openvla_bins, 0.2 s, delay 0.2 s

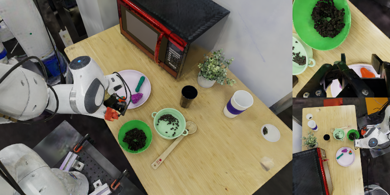R -130 66 880, 21 52 83, -93 -15 33, 53. Camera 940, 0 -46 -89

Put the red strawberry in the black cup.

127 113 143 127 102 100 165
